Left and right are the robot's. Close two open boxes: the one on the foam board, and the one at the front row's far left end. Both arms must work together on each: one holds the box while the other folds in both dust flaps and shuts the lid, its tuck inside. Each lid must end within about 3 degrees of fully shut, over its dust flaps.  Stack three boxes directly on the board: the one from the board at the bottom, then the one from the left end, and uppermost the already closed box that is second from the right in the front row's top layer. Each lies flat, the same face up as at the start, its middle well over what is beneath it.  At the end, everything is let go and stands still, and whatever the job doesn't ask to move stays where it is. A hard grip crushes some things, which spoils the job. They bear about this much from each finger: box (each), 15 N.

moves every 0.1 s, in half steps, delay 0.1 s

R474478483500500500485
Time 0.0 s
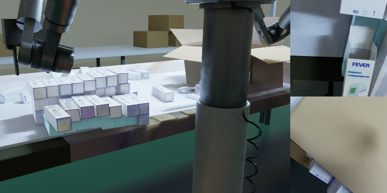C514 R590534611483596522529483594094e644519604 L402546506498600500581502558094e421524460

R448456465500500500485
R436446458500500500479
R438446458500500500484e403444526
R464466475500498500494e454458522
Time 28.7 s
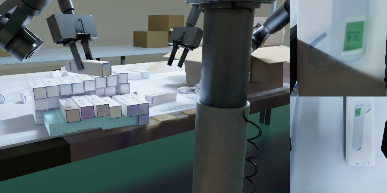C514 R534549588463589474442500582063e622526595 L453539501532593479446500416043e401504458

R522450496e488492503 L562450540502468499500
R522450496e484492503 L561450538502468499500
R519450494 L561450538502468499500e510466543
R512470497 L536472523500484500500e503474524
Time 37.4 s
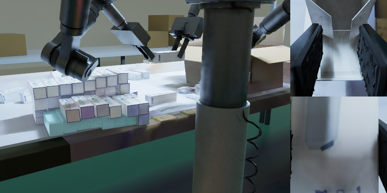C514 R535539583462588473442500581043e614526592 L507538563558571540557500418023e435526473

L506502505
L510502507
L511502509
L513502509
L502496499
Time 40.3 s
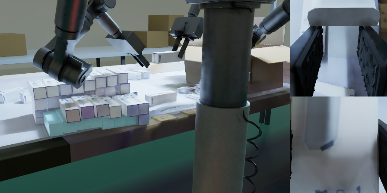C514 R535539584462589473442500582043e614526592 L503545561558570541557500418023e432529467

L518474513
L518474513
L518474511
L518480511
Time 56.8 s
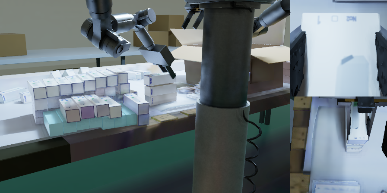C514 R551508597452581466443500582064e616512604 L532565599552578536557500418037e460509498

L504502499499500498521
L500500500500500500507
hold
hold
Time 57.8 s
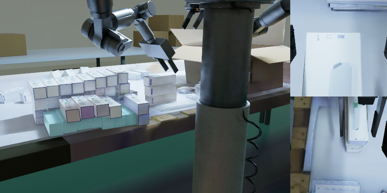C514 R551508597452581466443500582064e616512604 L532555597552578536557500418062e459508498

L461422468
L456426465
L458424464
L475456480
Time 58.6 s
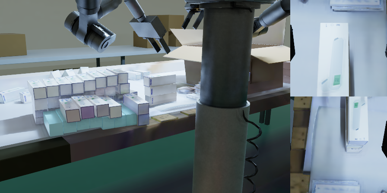C514 R551508597452581466443500582064e616512604 L522534589552577536557501418063e447504497

hold
hold
hold
hold
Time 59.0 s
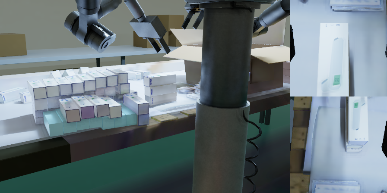C514 R551508597452581466443500582064e616512604 L522534589552577536557500418063e447504497

hold
hold
hold
hold
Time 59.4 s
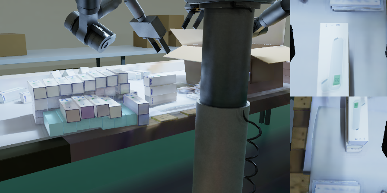C514 R551508597452581466443500582064e616512604 L522534589552577536557500418063e447504497

hold
hold
hold
hold
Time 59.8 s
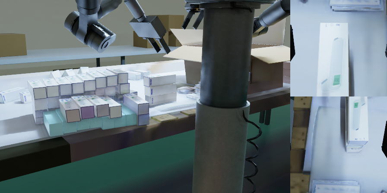C514 R551508597452581466443500582064e616512604 L522534589552577536557500418063e447504497

done
